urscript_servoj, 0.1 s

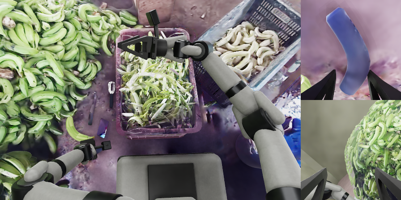R joints -55 10 -41 -66 93 40 -54, 509 177 548, -13 95 28, 59 30 -75, 67. L joints -38 61 -91 -81 7 24 -20, 223 400 15, -4 13 -99, -97 -23 0, 45. Camera 177 114 1032, 31 -3 -95, -2 -100 3
servoj([-0.9629, 0.1768, -0.7240, -1.1582, 1.6228, 0.6910, -0.9399]) # right
rq_move(64) # right
servoj([-0.6707, 1.0664, -1.5957, -1.4175, 0.1248, 0.4253, -0.3445]) # left
rq_move(128) # left

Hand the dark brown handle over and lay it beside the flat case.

rq_move(62) # right
servoj([-0.6700, 1.0664, -1.5957, -1.4175, 0.1247, 0.4253, -0.3434]) # left
rq_move(96) # left
